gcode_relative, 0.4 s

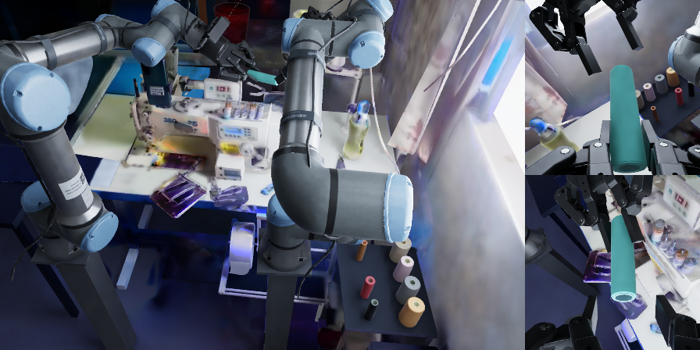R 261 -302 621, 13 66 -74, 83 -48 -28, 50. L 299 -223 599, -26 -84 -47, -83 44 -34, 27. Camera -722 -267 1242, 70 1 -71, 4 -100 2

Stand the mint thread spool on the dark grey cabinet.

T1 G91 G1 X-1.9 Y-1.0 Z-2.6 A0.9 B-4.9 C-0.5 S49.8
T2 G91 G1 X0.0 Y0.0 Z0.0 A0.0 B0.0 C0.0 S0.4
